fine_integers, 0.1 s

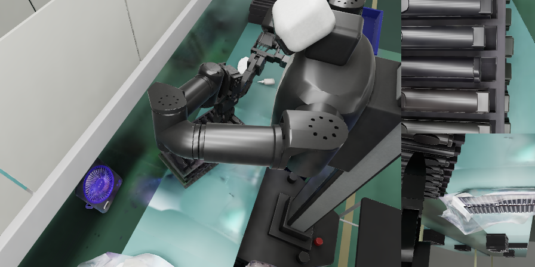R 240 -130 256, 15 93 -33, 5 33 94, 40. L 266 -35 170, 0 0 -100, -47 -89 0, 29. Camera 94 573 1024, 23 -51 -83, -92 -39 -1
23994,-13001,25645,1933,24833,17631,4043,26552,-3512,16977,-30476,7526,-1,2867

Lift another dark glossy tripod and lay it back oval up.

23983,-13005,25623,1933,24839,17631,4142,26630,-3481,16422,-30470,7548,5,2829
